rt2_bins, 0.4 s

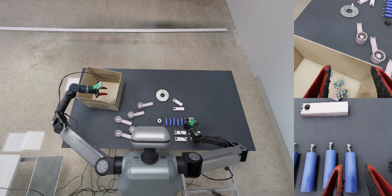R 320 -376 65, 69 -1 -72, -3 -100 -2, 27. L 527 351 311, 19 -77 -61, -97 -25 1, 47. Camera 73 28 1246, 39 -2 -92, -1 -100 2

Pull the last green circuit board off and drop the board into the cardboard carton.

0 120 90 176 129 129 128 19 127 127 128 128 128 128 128
